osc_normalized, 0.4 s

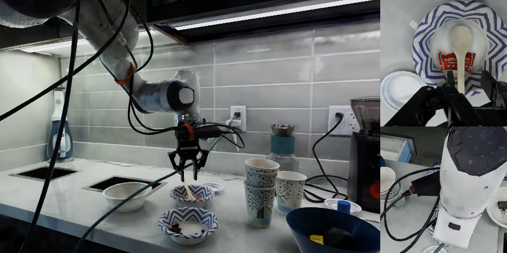R 632 229 83, 1 0 -100, -97 25 -1, 41. Camera 261 -408 323, 51 86 -9, 86 -51 -1

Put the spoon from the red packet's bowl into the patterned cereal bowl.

[-0.005, 0.044, -0.001, 0.000, 0.000, 0.000, 0.08]
